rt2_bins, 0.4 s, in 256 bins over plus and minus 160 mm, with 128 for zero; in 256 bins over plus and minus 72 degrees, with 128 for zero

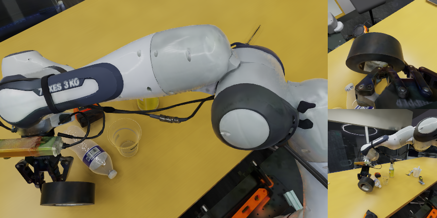R 457 461 90, -58 33 -75, 58 81 -8, 31. Camera 128 352 829, 41 -31 -86, -60 -80 0

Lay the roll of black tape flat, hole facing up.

0 126 128 142 88 101 125 254
